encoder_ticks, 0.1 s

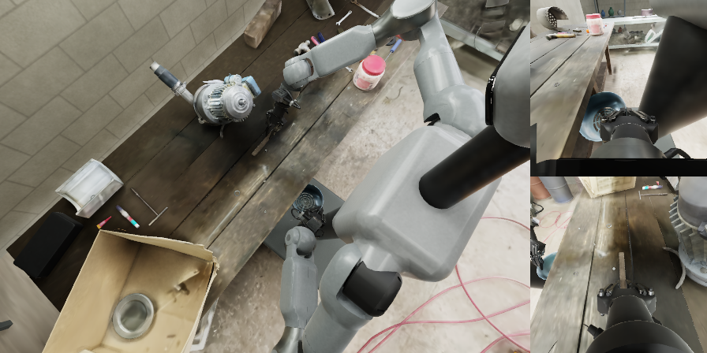R joints 33 44 -93 91 54 -17 -40, 474 -79 27, 0 50 -87, 100 0 0, 18. L joints 81 -35 14 -126 8 21 33, 104 8 -57, 0 -71 -71, -100 1 0, 5. Camera 191 289 956, 18 -22 -96, -78 -63 0
2426,2549,989,3082,2659,1850,1588,18,2970,1647,2203,613,2141,2290,2425,5

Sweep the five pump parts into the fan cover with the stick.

2418,2555,989,3077,2657,1854,1595,0,2941,1610,2222,620,2155,2318,2440,0
